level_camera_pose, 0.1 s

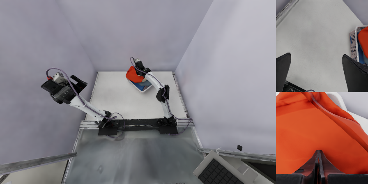R 23 721 704, -18 56 81, 93 -18 33, 0. L -407 534 353, -25 53 81, 73 -45 52, 88. Camera 955, 2 86 51, 100 -3 0
R506680426482556581593482533000 L398634338475553581573455552088

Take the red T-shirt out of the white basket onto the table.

R506679426482555582593483533000
